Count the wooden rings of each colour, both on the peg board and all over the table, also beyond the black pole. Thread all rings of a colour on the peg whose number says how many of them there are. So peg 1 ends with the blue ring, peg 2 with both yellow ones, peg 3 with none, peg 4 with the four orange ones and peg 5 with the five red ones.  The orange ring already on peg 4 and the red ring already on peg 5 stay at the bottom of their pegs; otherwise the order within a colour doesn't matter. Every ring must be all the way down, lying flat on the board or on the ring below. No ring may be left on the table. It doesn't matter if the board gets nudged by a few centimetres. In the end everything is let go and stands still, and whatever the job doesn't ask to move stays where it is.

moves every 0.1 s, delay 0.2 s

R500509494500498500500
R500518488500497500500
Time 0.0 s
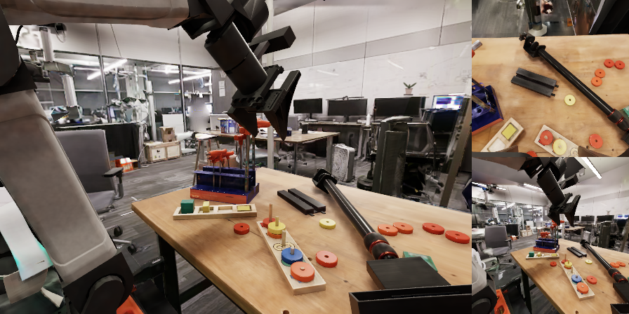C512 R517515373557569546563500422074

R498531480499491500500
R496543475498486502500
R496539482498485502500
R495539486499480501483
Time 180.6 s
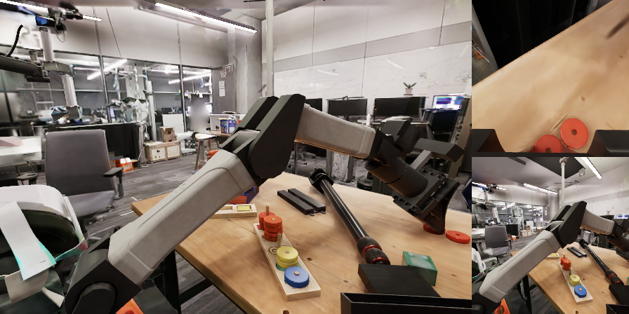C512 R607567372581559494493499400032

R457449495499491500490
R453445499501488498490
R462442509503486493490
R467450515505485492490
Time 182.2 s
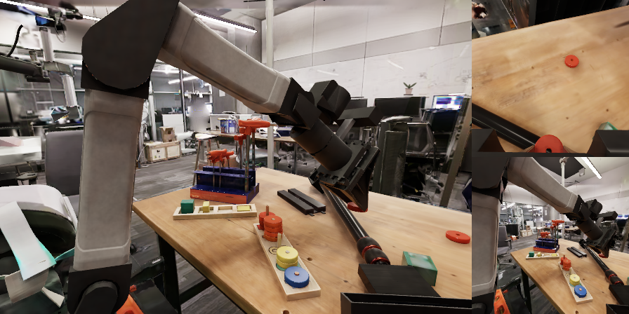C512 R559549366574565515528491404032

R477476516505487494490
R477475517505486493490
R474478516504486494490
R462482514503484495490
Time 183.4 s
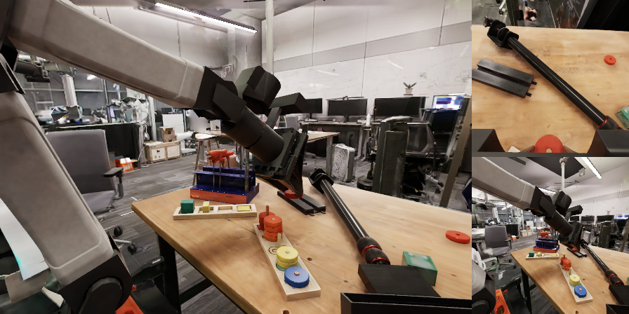C512 R528543368569560541558489419032

R469498510501488500490
R475500509502490500490
R482500508502492500490
R490503509503495501490
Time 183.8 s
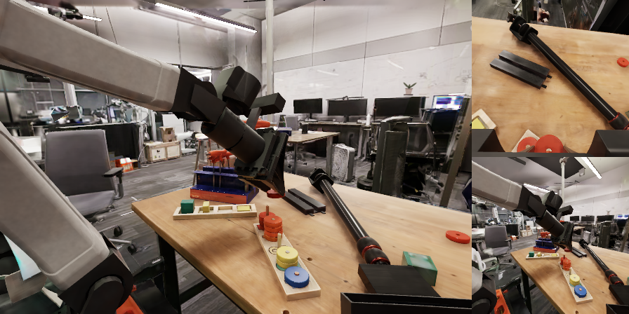C512 R518543369565559548566487426032

R497502510504497501490
R499502512505498501490
R502499514506498500490
R504497516507499500490
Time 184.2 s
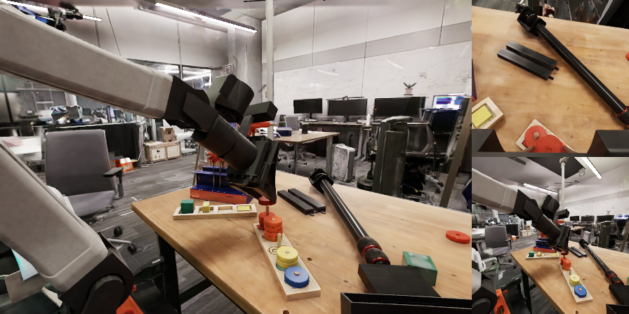C512 R514548368562562548568488428032

R505497517508499500490
R506498518508499500490
R506499518508499500490
R505497517507499500490
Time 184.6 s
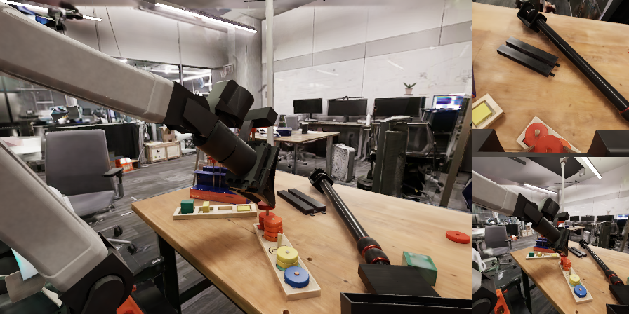C512 R514550369562562548568489428032

R505493516507499499490
R505491515507499499490
R505491515507499499490
R504492515507499499490
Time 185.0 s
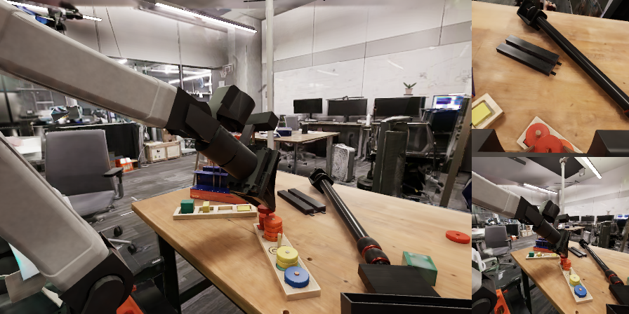C512 R515551369561562548568489428032

R504492515506499500490
R503493513505499500490
R503493509504499500490
R503491506503500499490
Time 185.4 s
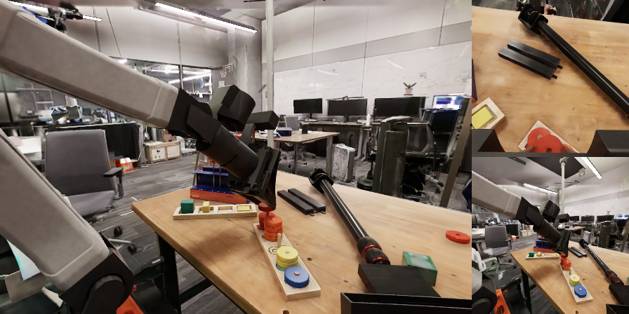C512 R515551371561561551568492428032

R503492504
R503492503
R503493502
R503495501
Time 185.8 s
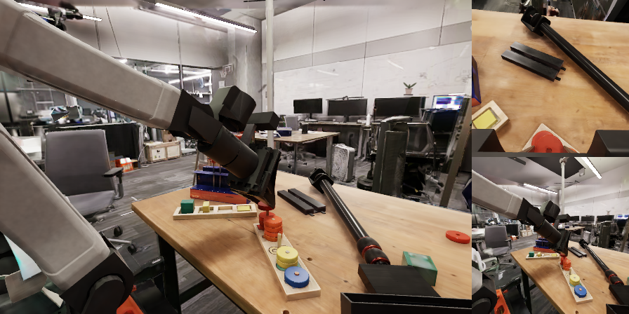C512 R515550372560560552569494428032

R501498500
hold
hold
hold
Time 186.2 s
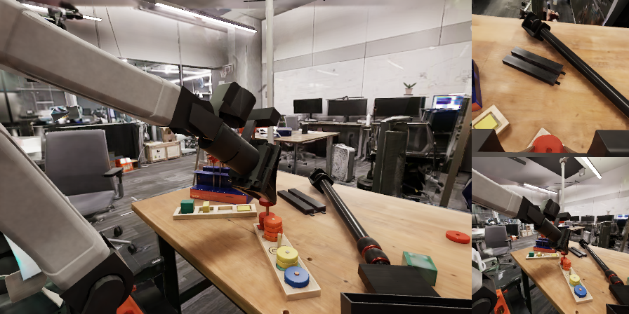C512 R516549373561559553569494428032

hold
R500502500501501501490
R500503501502502502490
R500504502503503503490
R501504502503503503490
R501504502504503503490
R501504502504503502490
R501503502503503501490
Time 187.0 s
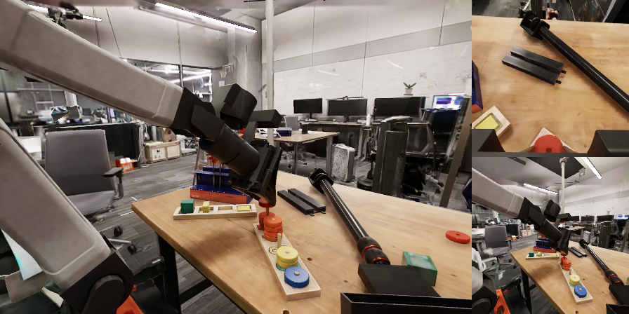C512 R516550374561560552567497426032

R501503500502502501490
R500505499
R499505499
R499505498
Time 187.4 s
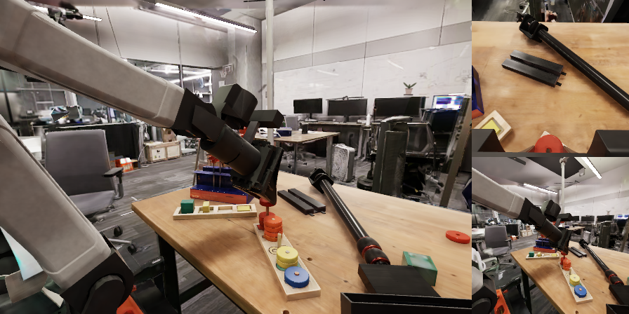C512 R516549375561559553566499425032

R499505498
R499505498
R498506497
R498506497
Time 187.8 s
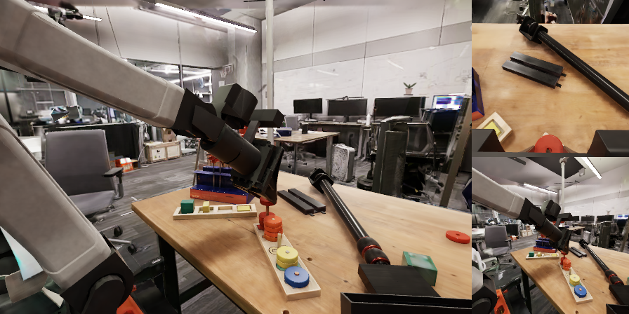C512 R516549375562558553565500424032

R498506497
R499503498
hold
hold
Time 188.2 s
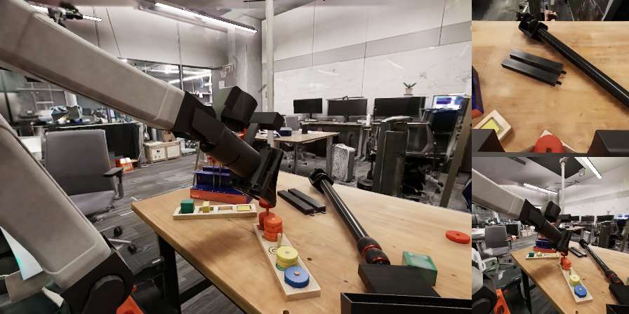C512 R516550375561559553565500424032

hold
R499500500501501501490
R499500501502502502490
R499500501502502502490
hold
R499502500
R500503500500501501490
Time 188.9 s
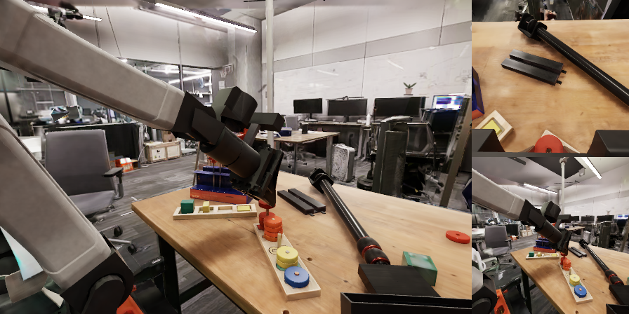C512 R516550375561559553564502424032

R500503500
R500503500499500501490
R500503500
R500503500
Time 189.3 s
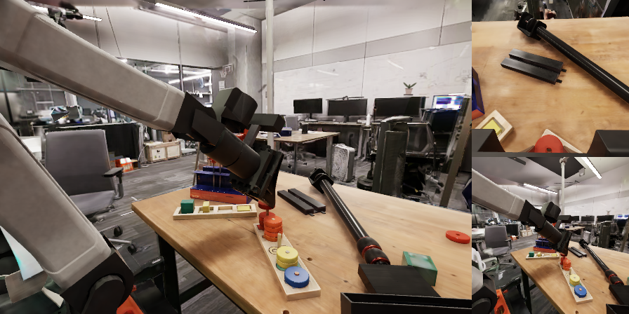C512 R515551375561559553564503423032

R500504500499500501490
R500504500
R500505500
R500506500498500502490
R500505499
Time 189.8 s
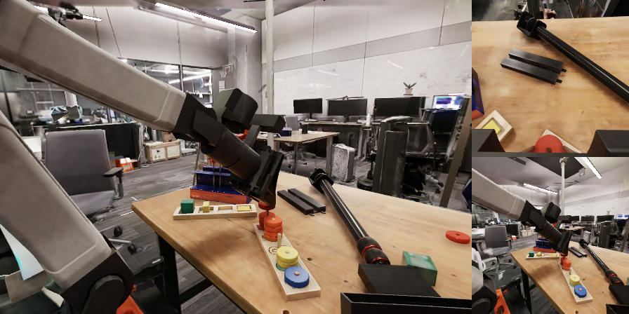C512 R516551375561559553564503423032

R500503499
hold
hold
hold
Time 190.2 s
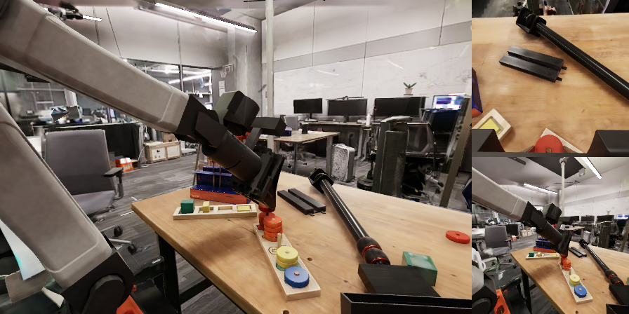C512 R516553375560561552564503423032

R500502500
R500504500498499500490
R501506501498498499490
R502506501498498498490
R502504501498498498490
R502503501499498498490
R502501501499498497515
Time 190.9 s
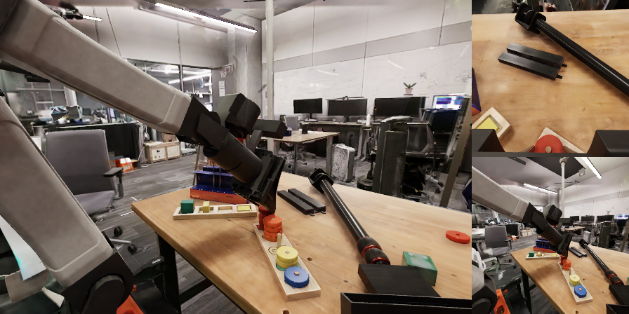C512 R516554375559562551564502423032

R502500502499498497515
R501500501499498497515
R501500501499498497500
hold
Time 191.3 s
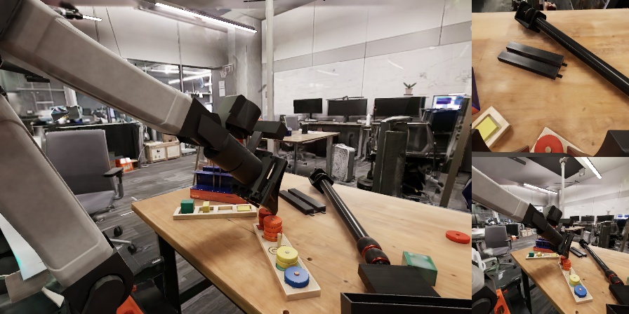C512 R516555375559562551564502423047

hold
hold
hold
hold
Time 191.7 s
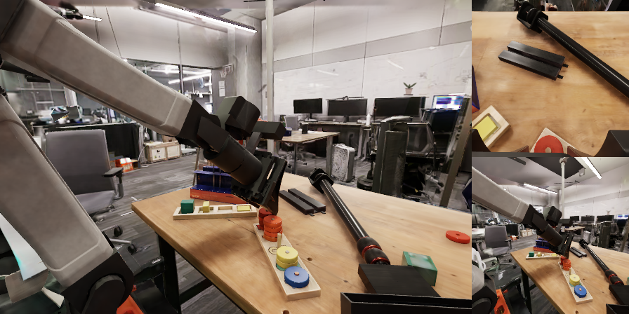C512 R516555375559561552566500425047

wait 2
R500486499
R500472499
R515469496500503501500
R530468494501505500500
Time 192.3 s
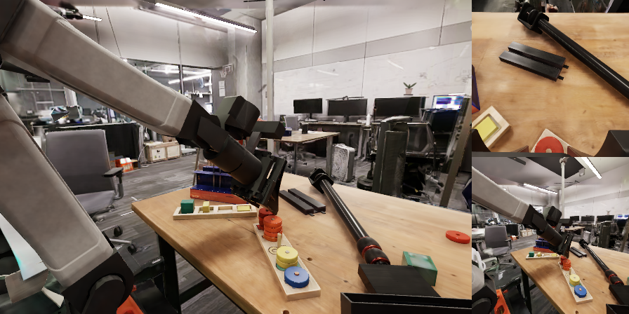C512 R516555375559562552566500425047

R538475491500507500500
R540491487499507503510
R538498488498505505510
R539498490499505505506
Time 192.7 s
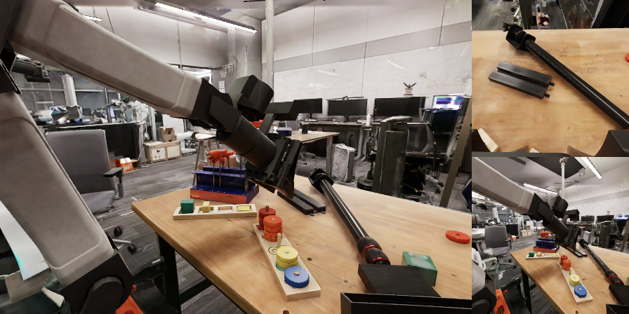C512 R527546374566559547559498420051

R528494495500503503500
R528493496501502502500
R532493495501503502500
R542494493501504502500
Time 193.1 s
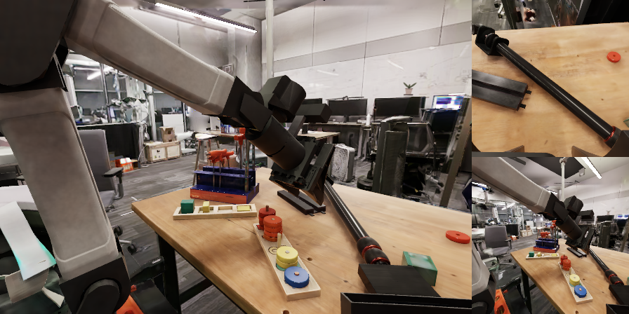C512 R537547370567562542554498416058

R533494494501504502500
R532494495501503502500
R534494495501503502500
R543495494501505502500
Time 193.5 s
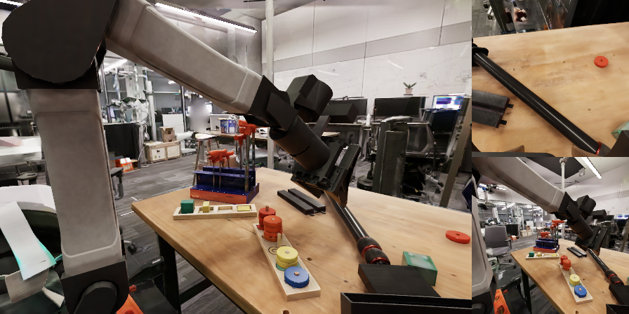C512 R549548368569562537549498413058

R532497492501504503500
R531499491501504503500
R532500492501504504500
R541500492501505503500
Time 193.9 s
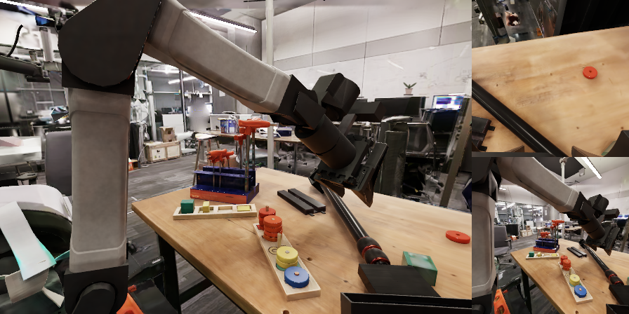C512 R561547367571562534544498410058

R530500492501505504500
R529502491501505504500
R531504491500505505500
R540505491501507504500
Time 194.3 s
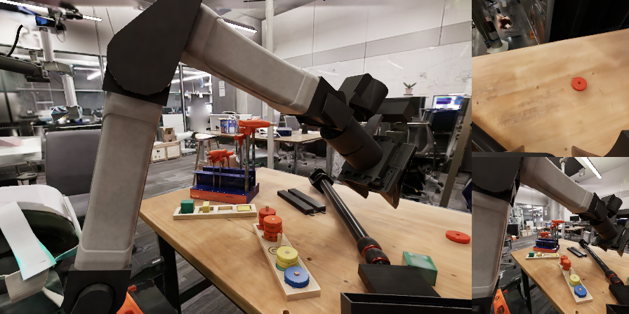C512 R573548365573561531540498409058

R530505490501506505500
R528508488501506505500
R530509488501507506500
R539509489501508505500
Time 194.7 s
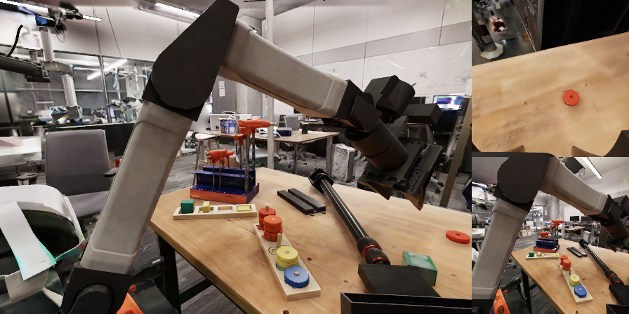C512 R584549365574561529537498407058

R529509489501507505500
R524513489500507506500
R521516490500507507500
R525515492501507505500
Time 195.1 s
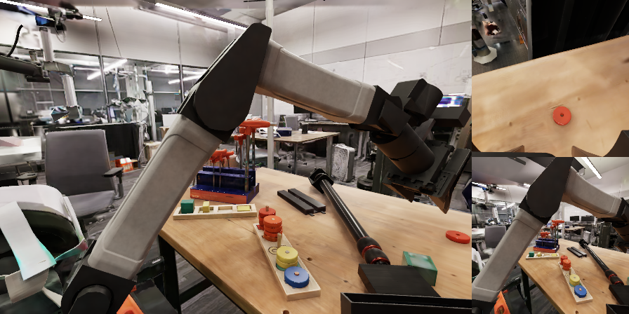C512 R595550364575561526534498406058

R520516490501506506500
R514516488500506506500
R508511488500505506500
R505511490501505505500
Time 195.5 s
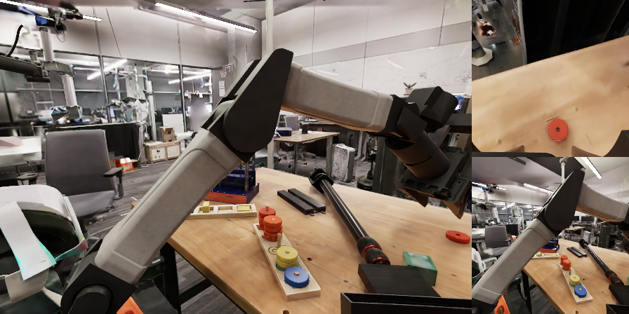C512 R603554365575561524531498405058

R504511491501504505500
R504513492501504505500
R505514492501504505500
R504514492501504505500
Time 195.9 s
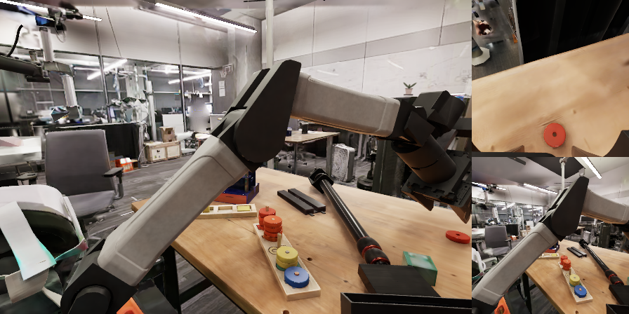C512 R606556364575562523530498405058

R504514492501504504500
R504512492501504504500
R503508491501504504500
R503506492501503503500
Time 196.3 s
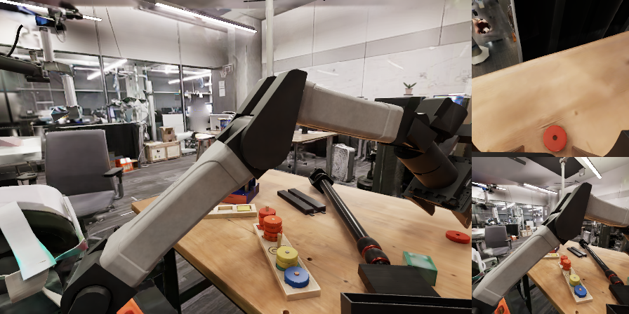C512 R607559365574563522530498405058

R501504491501503503500
R500504491501503503500
R500504491501503503500
R500504491501503503500
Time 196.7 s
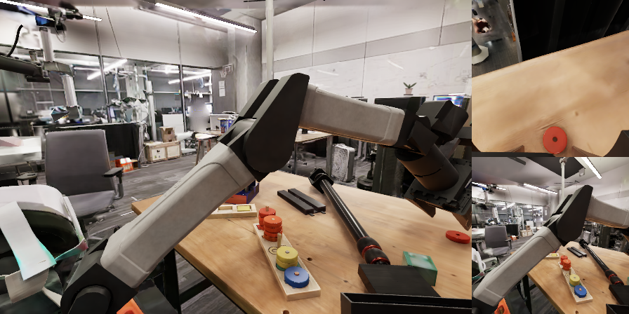C512 R608559365575563522530498405058

R500504492501503503500
R500504494501503503500
R499504498
R498503501
R498502502
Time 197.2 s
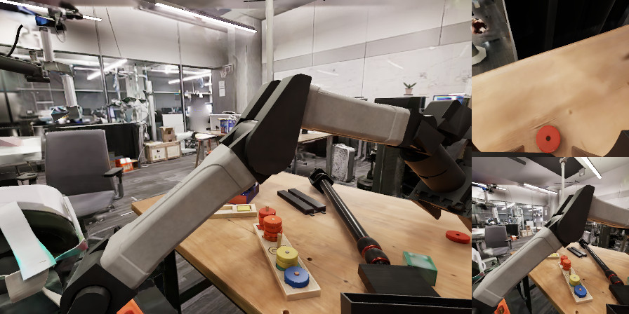C512 R608560362574564521527500404058

R500500502
R501499502
R501498501
hold
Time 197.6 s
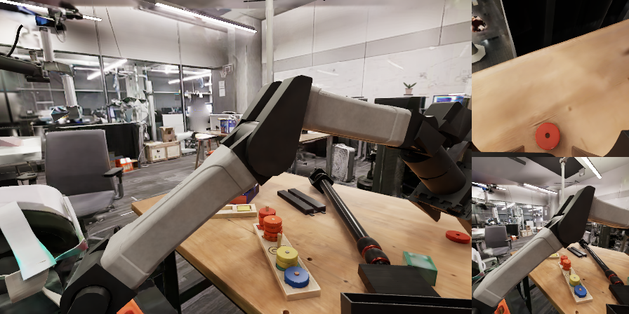C512 R607561362573565520526500404058

hold
R503503502
R505506503
R507510504
R506512503
R504510503
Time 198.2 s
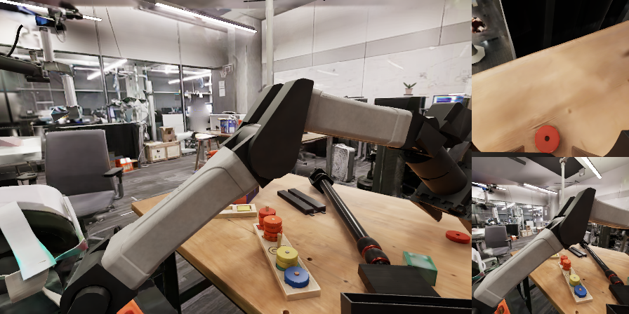C512 R609562362574565520526500403058

R504507503
R506504503
R506501503
R505502503
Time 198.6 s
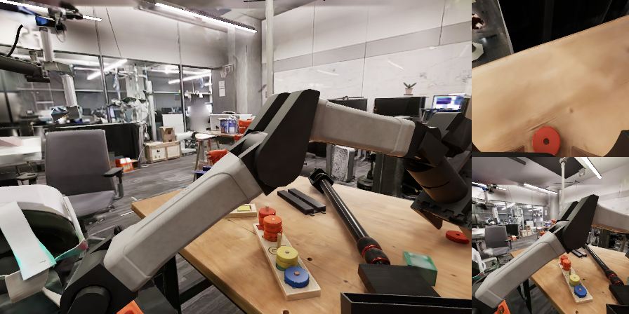C512 R610565362573566520526500403058

R504504503
R503504503
R502504502
R502502502
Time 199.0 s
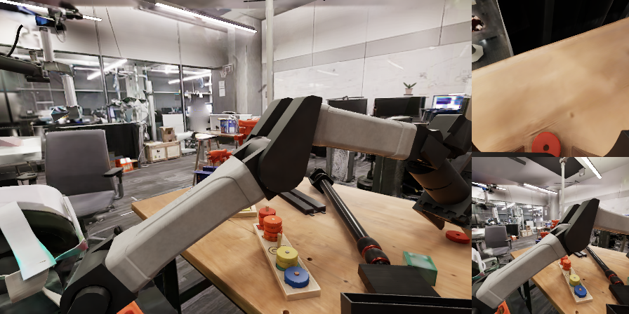C512 R611566363573565520526500403058

R502500502
R501499502
hold
hold
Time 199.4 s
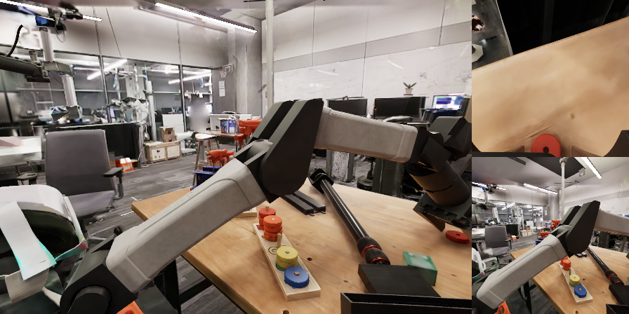C512 R612567363573565520526500403058

R500500502500499500460
R500500501500499500460
R500500501500499500460
R500500502500499500467
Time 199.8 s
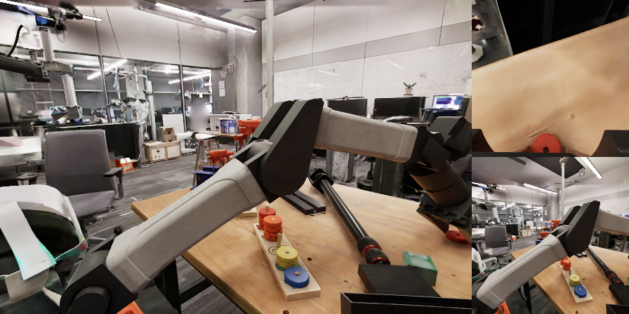C512 R612567363573565520526500403038

R500500501500499500468
R500500501500499500468
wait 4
R495488500
R490476499
R473463499499497500490
R456451499499495499490
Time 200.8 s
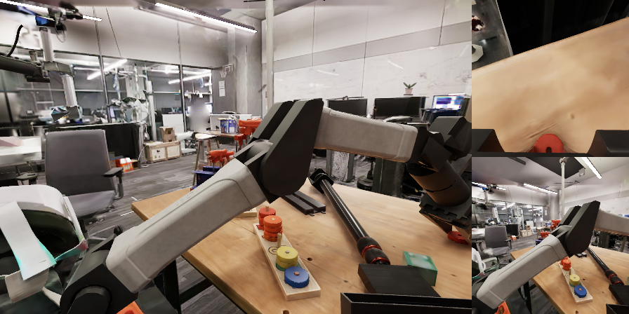C512 R612567363573565520526500403032

R446446500499493498490
R452442505500492494490
R461443509501491491490
R463452509502490490490
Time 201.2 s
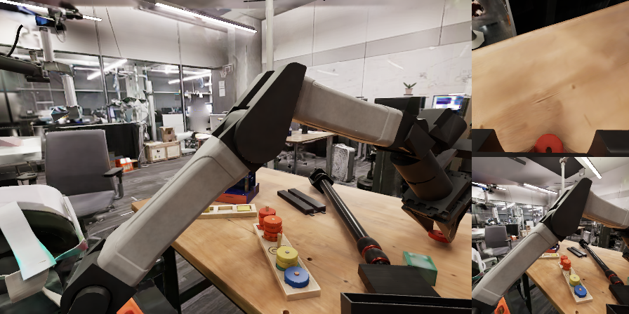C512 R596561361567571520529499404032

R461460508501490491490
R459464507501490492490
R460465508501490491490
R459464509502490490490
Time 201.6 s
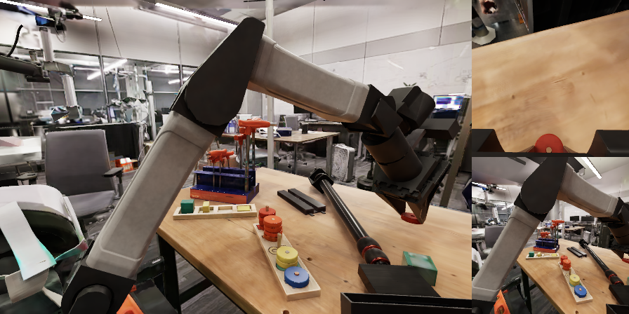C512 R584555362566571524536498407032

R459465508502490490490
R458467508502490490490
R458469508502490491490
R457472507502490491490
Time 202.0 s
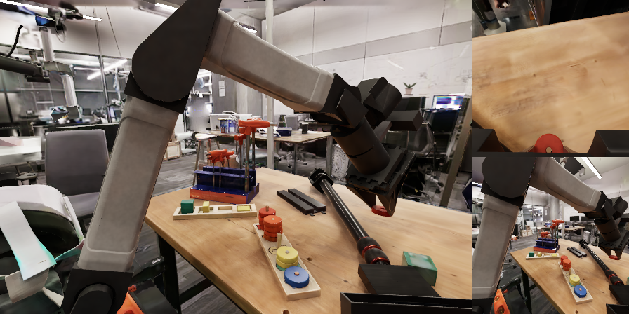C512 R568550364565570529544496411032

R457475507502490492490
R455478507502490492490
R455479506502490493490
R454482506501490493490
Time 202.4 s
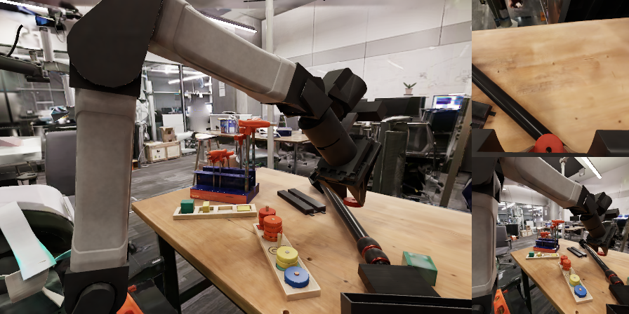C512 R554547366563569534552495415032

R454483506501490493490
R452487505501490494490
R451490503500491495490
R451493502500491496490
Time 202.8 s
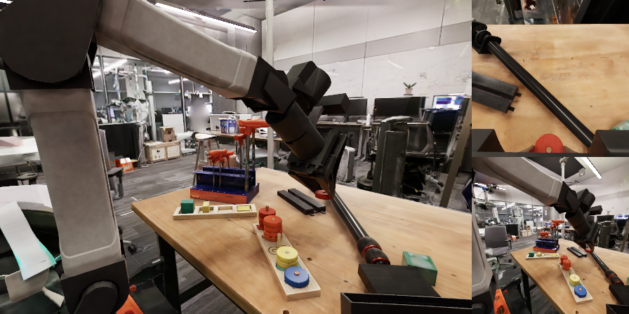C512 R542544368562567540559493420032

R451495500499492497490
R451499498498492498490
R454503496498493498490
R463505493497496498490
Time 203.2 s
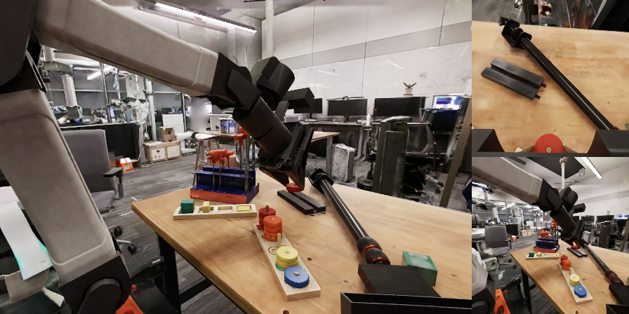C512 R526540372559564549568492427032

R471510492498498499490
R478512493
R485511492
R491511494
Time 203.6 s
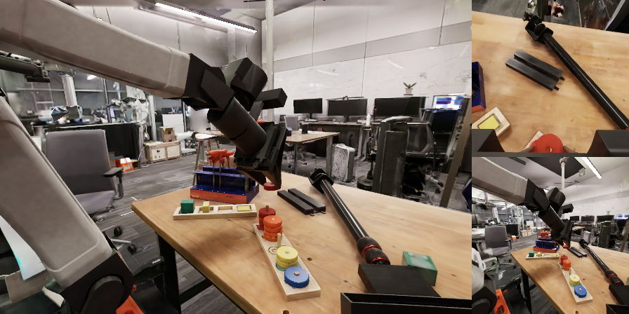C512 R517541373556564552573491432032

R497509494502504499490
R498509495503504499490
R500506498504504498490
R503504500504504498490
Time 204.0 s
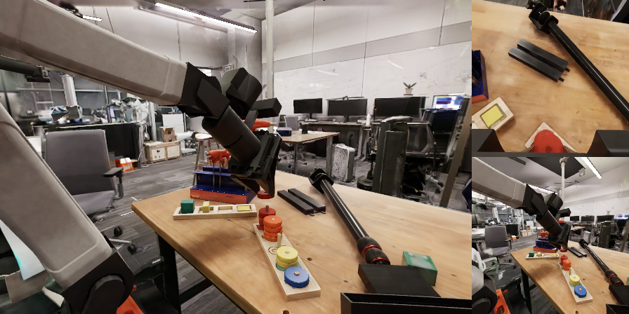C512 R514546373554567550573491433032

R504504501505504497490
R504507501505505498490
R503509500504504498490
R502507499503504499490
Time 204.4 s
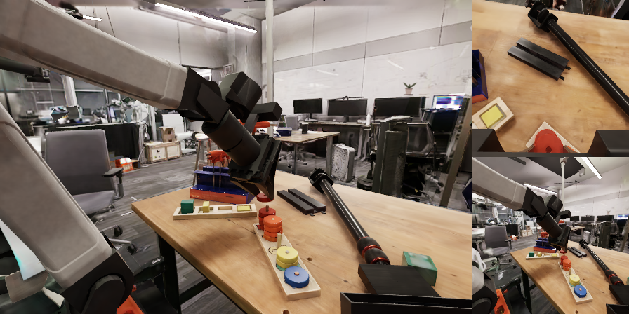C512 R514547373555567551572492432032

R502504499503503498490
R503502499502503498490
R502502498502503498490
R502502498502503498490
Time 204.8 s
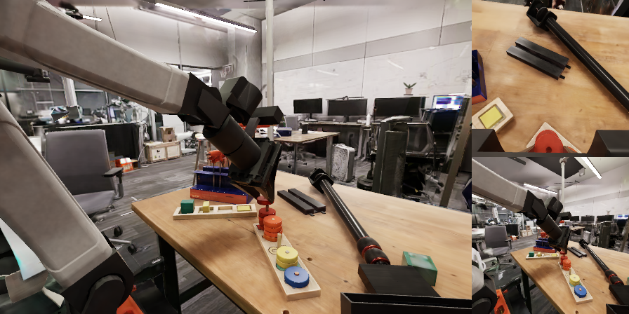C512 R514548373555566551572494431032

R501502498502503498490
R501499498502502498490
R501496499
R501493500
